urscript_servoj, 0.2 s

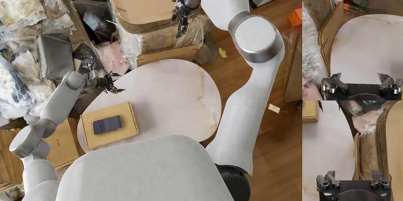R joints -138 -59 76 45 48 1 -71, 643 -284 355, 2 23 -97, 100 1 2, 83. L joints 17 -64 36 -52 -22 0 53, 533 23 96, 7 -74 -67, -99 -10 2, 88. Camera 103 -52 1196, 25 -6 -97, -21 -98 0
servoj([-2.4064, -1.0263, 1.3304, 0.7888, 0.8462, 0.0161, -1.2446]) # right
rq_move(13) # right
servoj([0.3016, -1.1099, 0.6327, -0.9089, -0.3812, -0.0060, 0.9171]) # left
rq_move(0) # left

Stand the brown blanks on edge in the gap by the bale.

servoj([-2.2959, -0.9433, 1.3112, 0.9863, 0.8220, -0.0391, -1.2219]) # right
rq_move(1) # right
